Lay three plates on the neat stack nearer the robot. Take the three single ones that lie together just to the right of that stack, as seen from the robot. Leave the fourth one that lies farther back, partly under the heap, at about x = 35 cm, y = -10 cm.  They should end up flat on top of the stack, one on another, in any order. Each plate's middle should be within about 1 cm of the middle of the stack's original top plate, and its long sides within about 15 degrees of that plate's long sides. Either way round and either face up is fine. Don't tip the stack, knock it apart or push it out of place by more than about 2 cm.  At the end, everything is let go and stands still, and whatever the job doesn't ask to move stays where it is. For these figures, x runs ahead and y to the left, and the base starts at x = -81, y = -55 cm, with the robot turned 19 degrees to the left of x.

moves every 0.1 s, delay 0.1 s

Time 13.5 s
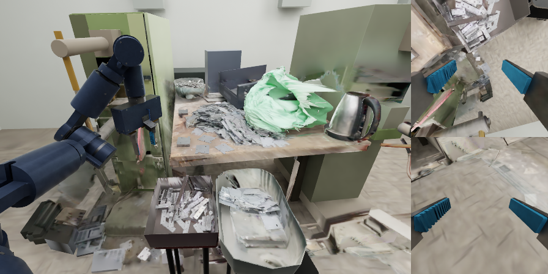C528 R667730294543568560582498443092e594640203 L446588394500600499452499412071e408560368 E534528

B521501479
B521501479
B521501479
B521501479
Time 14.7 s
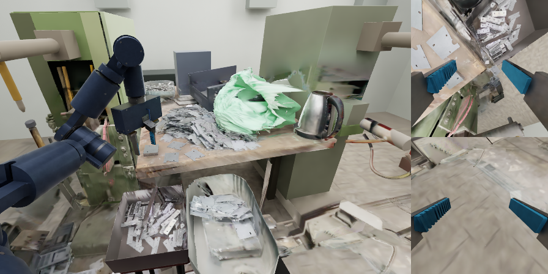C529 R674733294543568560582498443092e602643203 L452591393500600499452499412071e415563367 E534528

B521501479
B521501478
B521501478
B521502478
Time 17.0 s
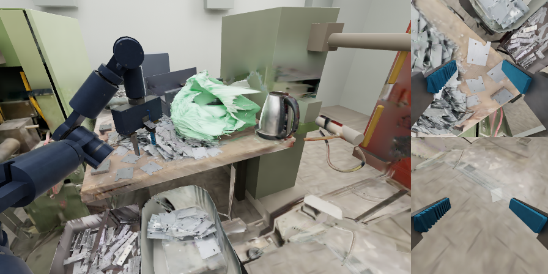C528 R669730293543568559582498443092e596640203 L448591395500600501447501415071e408560368 E534528

L501531498498513500500e473494496
L499514499499504500500e489497498
L499502500
hold
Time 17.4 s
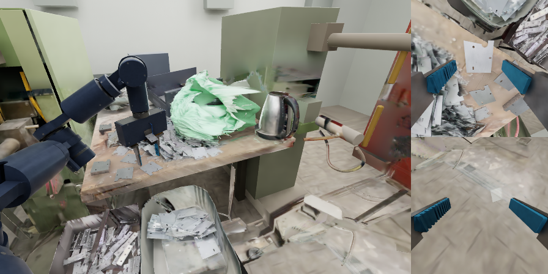C528 R669730293543568559582498443092e596640203 L449600395500600500435500424071e398559366 E534528

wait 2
L500505500
L501511500500501501500
L500508500
L500508500e504512501
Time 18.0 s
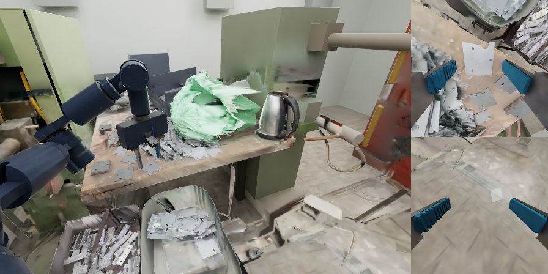C528 R669730293543568559582498443092e596640203 L449603394500600499435499424071e398560366 E534528

L500511500e503515501
L500510500
L500508500
L500508500
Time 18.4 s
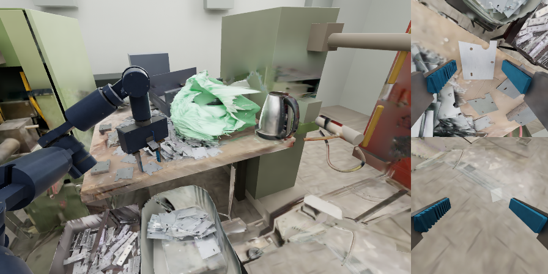C528 R669730293543568559582498443092e596640203 L449607394499600499434499424071e399564367 E534528

L500506500
L500504500
L500503500
L500503500
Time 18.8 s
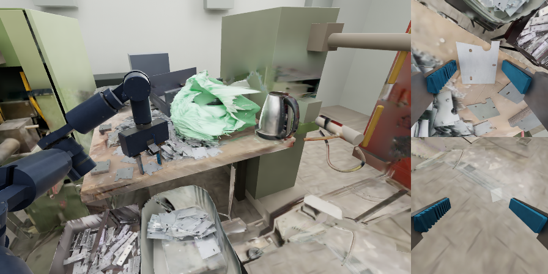C528 R669730293543568559582498443092e596640203 L449610394499600499434499425070e398566366 E534528

L500502500500500500481e503505500
L500500500500500500481e503505500
L500500500500500500494 B500500500
hold
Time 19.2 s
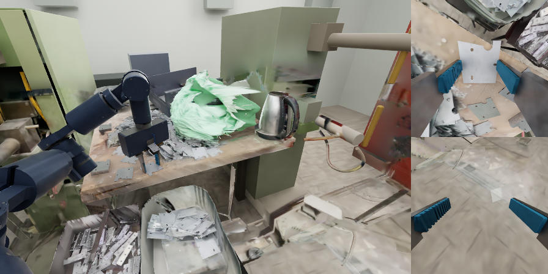C528 R669730293543568559582498443092e596640203 L449609395501600500435500424053e398567366 E534528

L500502499
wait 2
L500497500
L500494500
L500490500
